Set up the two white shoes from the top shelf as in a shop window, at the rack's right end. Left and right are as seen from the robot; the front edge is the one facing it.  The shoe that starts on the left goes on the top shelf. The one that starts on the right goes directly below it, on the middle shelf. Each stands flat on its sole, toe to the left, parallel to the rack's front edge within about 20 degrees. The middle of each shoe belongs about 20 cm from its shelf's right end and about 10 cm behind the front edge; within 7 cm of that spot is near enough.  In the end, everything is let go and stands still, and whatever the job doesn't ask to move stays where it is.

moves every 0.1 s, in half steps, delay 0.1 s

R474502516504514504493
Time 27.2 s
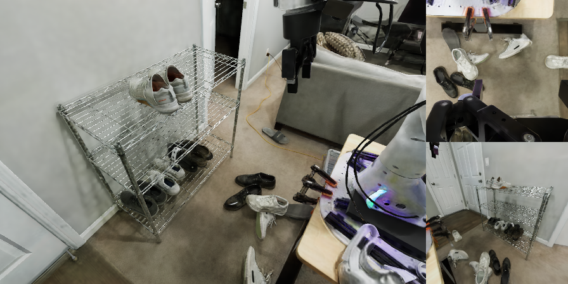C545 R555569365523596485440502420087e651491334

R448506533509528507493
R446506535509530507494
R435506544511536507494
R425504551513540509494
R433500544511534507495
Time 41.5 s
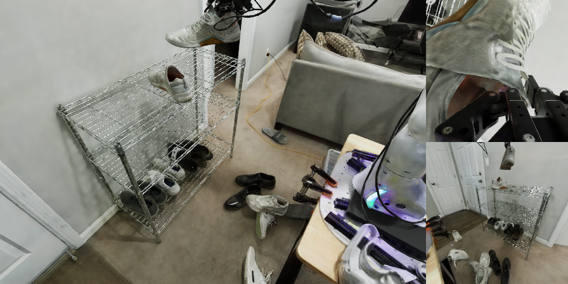C545 R495554487440573534424435505016e613501379

R532520539500478502490
R535522548500476504490
R526518539500480504490
R526522545500480504490
R521526548499478506490
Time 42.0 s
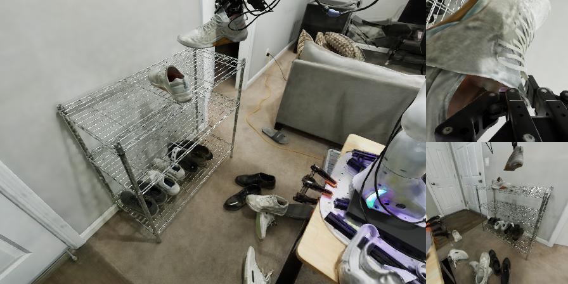C545 R505557499436572527425435494016e616504386

R523530555499476506490
R516526544497480506490
R512532545497480506490
R505538547497480506490
R505544555497478508490
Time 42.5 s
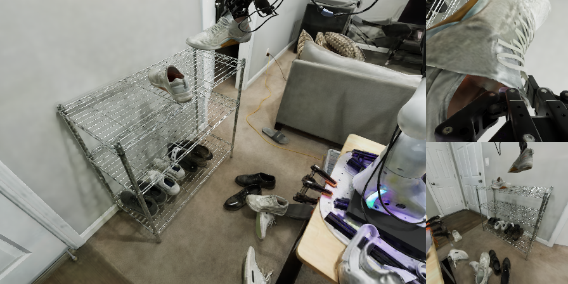C545 R512563509432570520427434485016e617509394

R500534540497482508490
R492544541497484508490
R482552538497484508490
R476558538497482508490
R468570537497484508490
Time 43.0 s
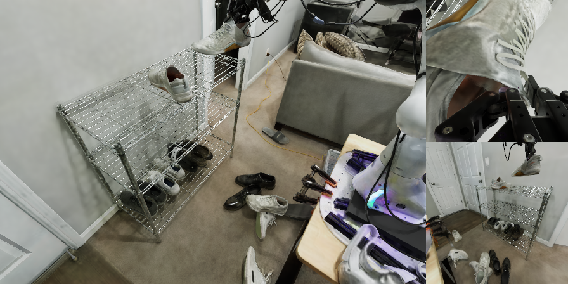C545 R514573520428569513430432477016e617521406

R462578536497486508490
R461572530497490508490
R457574526497490506490
R456572522497490506490
R458560516498492504490
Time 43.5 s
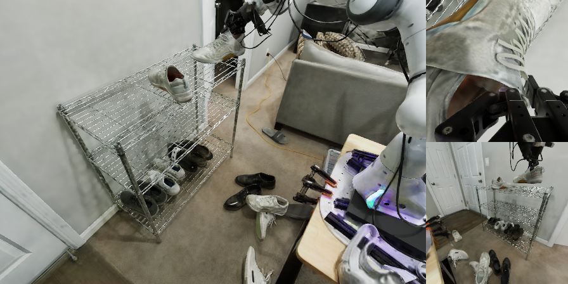C545 R512586527425566509434429473016e615534414

R461554512500494504490
R463546506500494502490
R466540503
R470532499
R472522495
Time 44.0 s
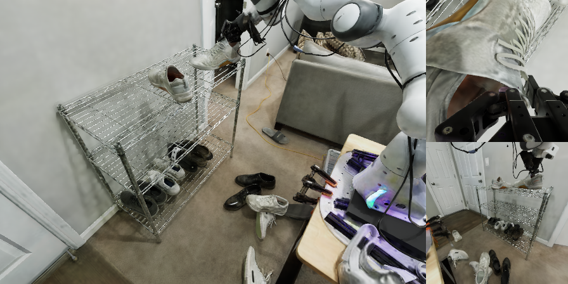C545 R508596531424564507437428471016e611546419

R475518491
R477518490
R479520488
R479522486496496500490
R479522486
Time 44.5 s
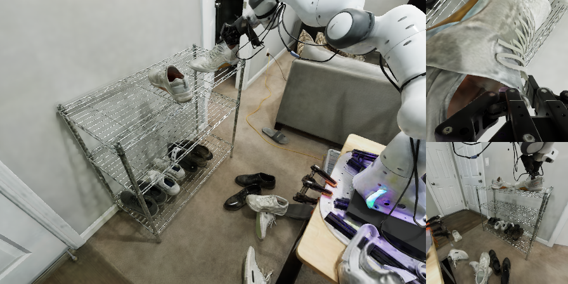C545 R507599532423564508437428471016e610551420

R477520486
R478514484
R478508484
R480504482
R480502482
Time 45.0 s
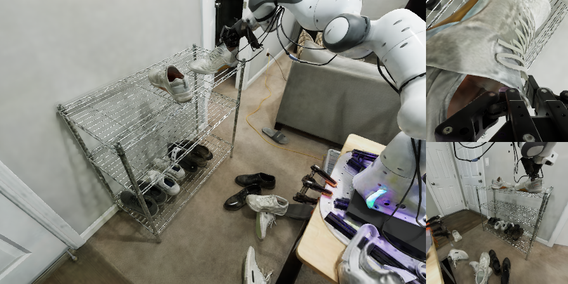C545 R507602533423563507438428471016e609554420

R482502480
R482502480
R484502482
R489502489
R495502493
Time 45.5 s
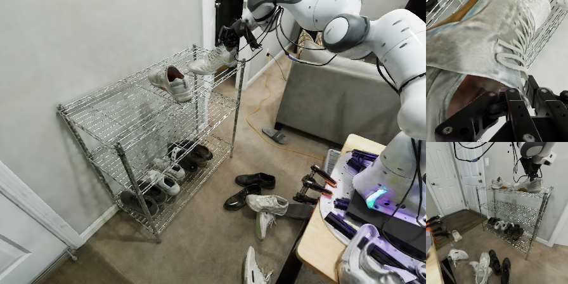C545 R504602530423564505438428469016e609555420

hold
hold
hold
hold
R502500500500500500514
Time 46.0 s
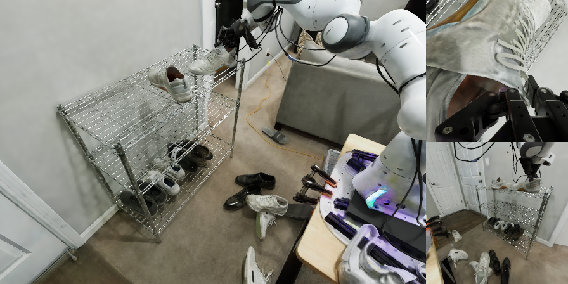C545 R504602530423564505437428471016e608555420

R502500500500500500514
R502500500500500500514
R502502500500500500507
R504508498
R504508498
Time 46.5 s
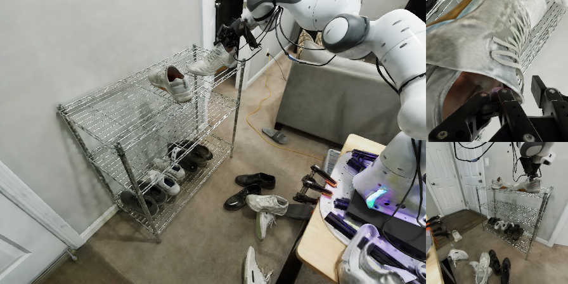C545 R504601531423564506438427471030e608555420

R504508498
R502508498
R502508496
R500506498
R500504498
R520484502
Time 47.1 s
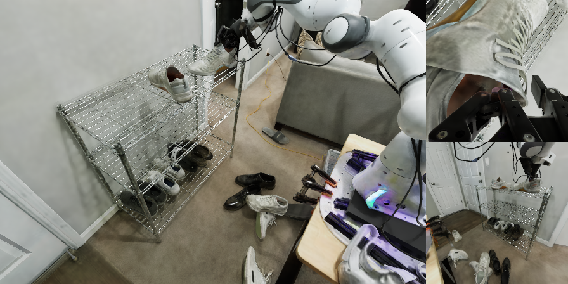C545 R504602530423564505438427471030e609554420

R540466504
R565458494500508498500
R582454482500514498500
R579462472500516498500
R579488450500520496500
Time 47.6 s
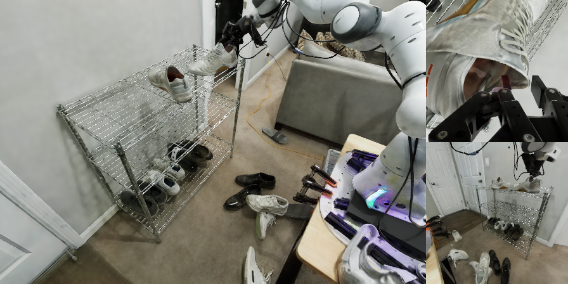C545 R512597533423563508437427475030e614546419

R581512434501526494500
R584532424501530492500
R569530433501522492500
R564544442503518492488
R559558456503516494488
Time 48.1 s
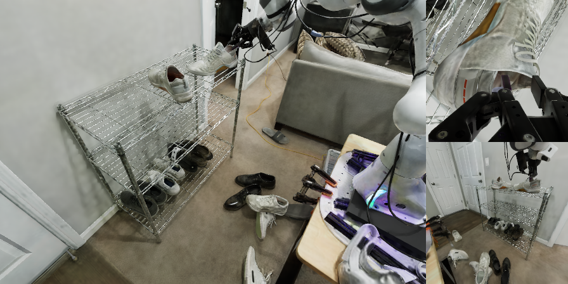C545 R523600525426564518433427487029e623527413

R556572463503516494490
R544584478504512496488
R531586491504508496488
R520576502506504499490
R501564526506504501494
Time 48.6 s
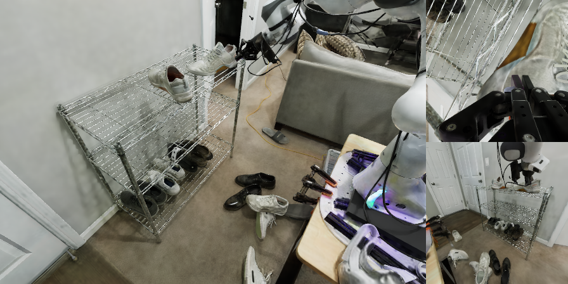C545 R531614519429567522430429492005e626524412

R489554547506502503494
R480530562508502503495
R472510576508502503500e461562526
R470498579508502501500e457560524
R471494573
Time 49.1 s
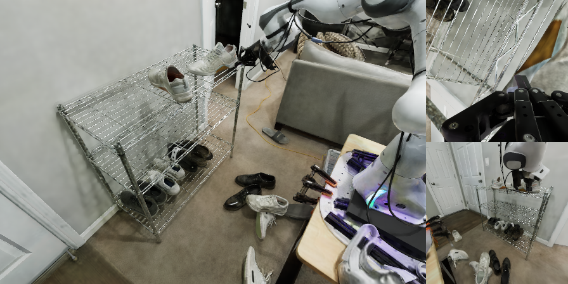C545 R530622525429567523430429492000e624531416

R471492565
R476496558
R481498550
R481500546
R482500542
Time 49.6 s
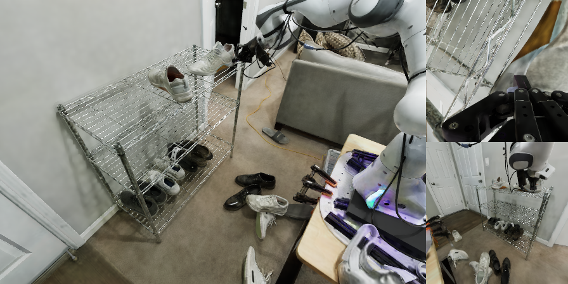C545 R528621532429566524430429491000e620537418

R482502540
R482502538
R482504534
R485504529
R488506523
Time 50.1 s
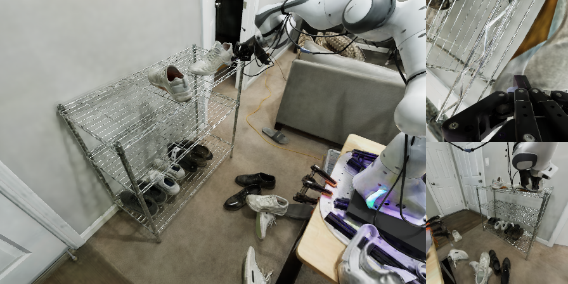C545 R526620536429566524431429491000e619541419

R488506517
R488506515
R491506513
R491506513
R491506511
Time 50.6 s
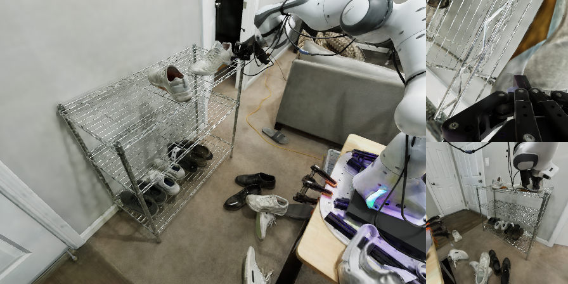C545 R526620537429566525431429491000e618542420

R491504507
R493502505
hold
hold
hold
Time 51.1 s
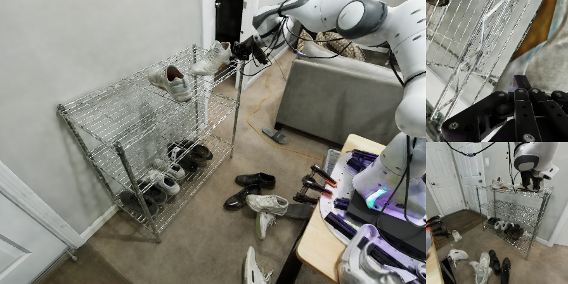C545 R525621539429566525430429491000e617544420

hold
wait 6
R530466481
R558430466
R567386454
R568352446
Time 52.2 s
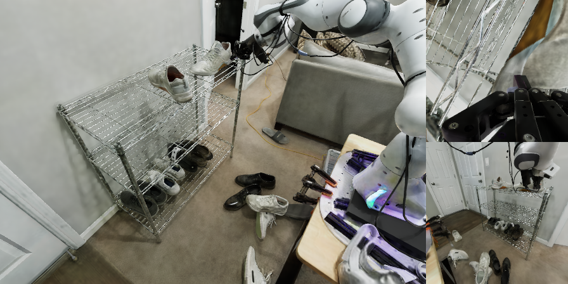C545 R528616538429566526431429491000e618539418

R546336438498500496500
R527336430495502491500
R494364417490512481500
R475394407485522470500
R459436403483528468514
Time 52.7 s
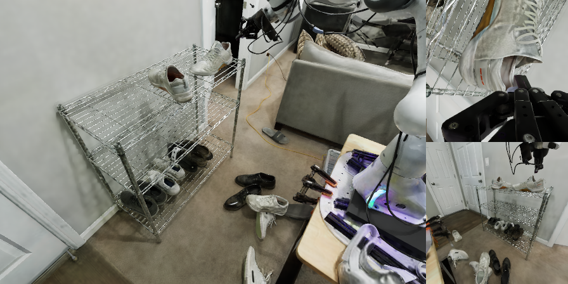C545 R529587530434570525427432496000e620522408

R451464407485530470509
R458482415484528474507
R467494424486530479505
R469496429486530480505
R467494428486530480508
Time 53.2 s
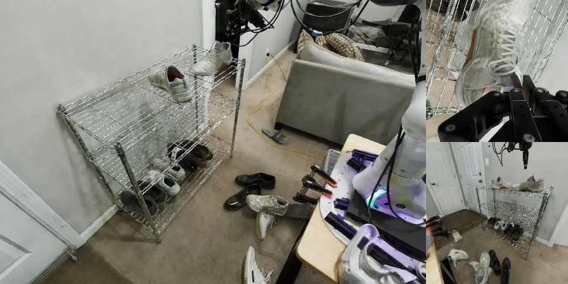C545 R516583515450582527418445514012e610515397

R463492426488530483507
R457490427491530485506
R455490429493528489505
R471492447495522493500
R471492449496522496500
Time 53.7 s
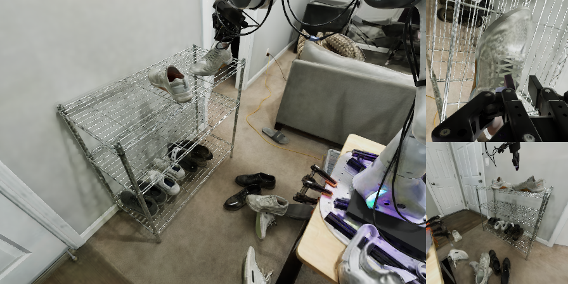C545 R503584501464589530417455533023e602513389

R469494449500524496500
R460494440500526498500
R467494446500520498500
R465496444504520500507
R465498444506522503507
